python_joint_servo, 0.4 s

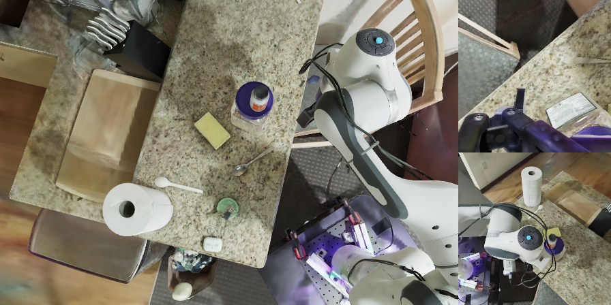R joints 3 -6 -13 -101 6 90 -15, 499 -56 260, -7 13 -99, -6 99 13, 87. Camera 407 273 1166, 14 -8 -99, -53 -85 0
arm.servo_j([0.059, -0.111, -0.225, -1.771, 0.106, 1.575, -0.261])
arm.gripper.move(0.087)

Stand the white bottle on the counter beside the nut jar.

arm.servo_j([0.107, 0.067, -0.174, -1.502, 0.085, 1.537, -0.151])
arm.gripper.move(0.082)
